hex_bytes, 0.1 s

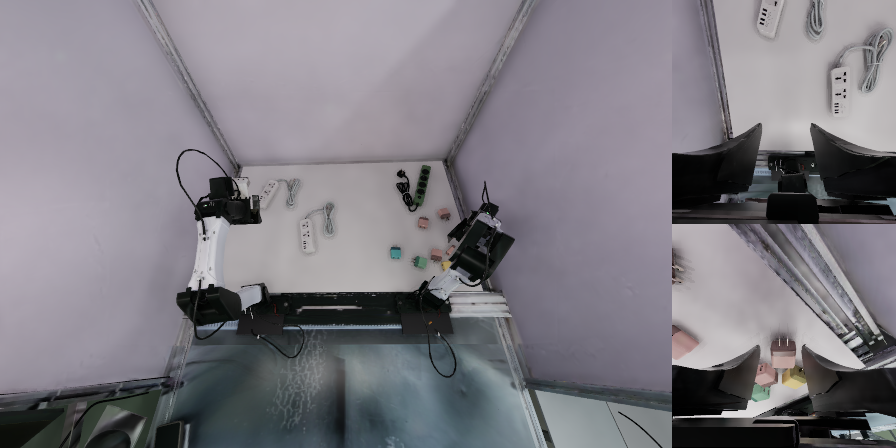R 484 921 421, 20 96 20, 67 1 -74, 60. L -348 728 455, 0 82 57, 100 0 0, 69. Camera 958, -3 86 50, 100 4 0

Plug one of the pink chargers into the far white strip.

8008008007F980080E46380080080080080080028F
